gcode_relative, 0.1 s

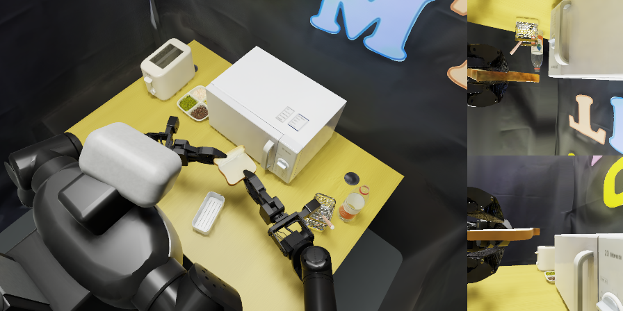R 390 -36 253, 26 97 0, 0 0 -100, 39. L 391 60 258, 57 -82 0, 0 -1 100, 9. Camera 16 -332 1194, 37 34 -86, 67 -74 -1

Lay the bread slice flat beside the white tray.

T1 G91 G1 X0.4 Y1.9 Z-0.3 A0.0 B0.0 C0.0 S39.6
T2 G91 G1 X0.0 Y0.0 Z0.0 A0.0 B0.0 C0.0 S0.0
